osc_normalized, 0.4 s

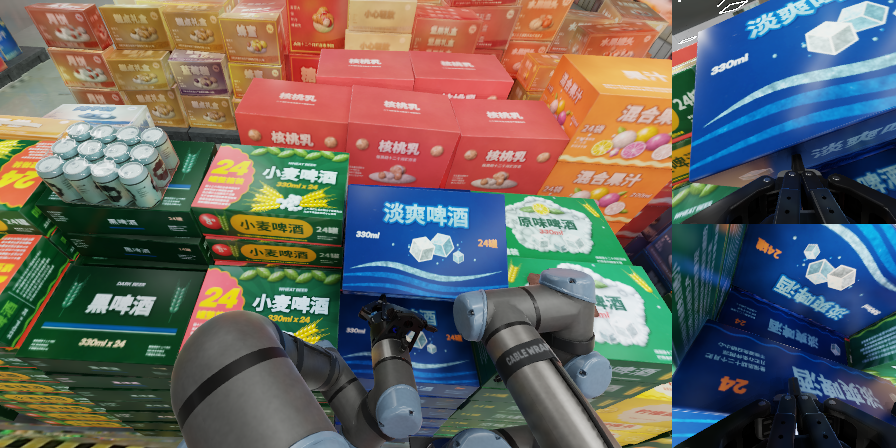R 322 -297 1120, 73 27 -63, -42 90 -11, 0. L 338 -101 1113, 92 -3 -38, -17 -93 -32, 0. Camera -88 29 1857, 67 -1 -74, 1 -100 2

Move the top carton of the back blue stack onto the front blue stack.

[0.000, 0.000, 0.000, 0.000, 0.000, 0.000, 0.99, -0.022, 0.011, -0.007, -0.006, -0.006, 0.002, 1.00]
